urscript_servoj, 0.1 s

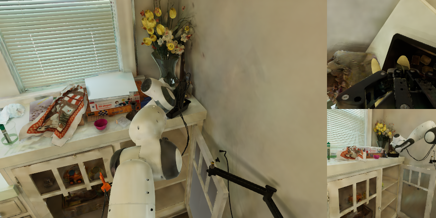R joints -33 63 -17 -45 -32 144 -41, 661 -676 46, 14 -77 -62, -39 53 -75, 4. Camera -123 -2 718, 67 -46 -58, -57 -82 0
servoj([-0.5792, 1.0968, -0.3042, -0.7780, -0.5549, 2.5117, -0.7236])
rq_move(243)

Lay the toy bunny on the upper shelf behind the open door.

servoj([-0.5705, 1.0500, -0.3012, -0.8129, -0.5559, 2.5004, -0.7342])
rq_move(255)
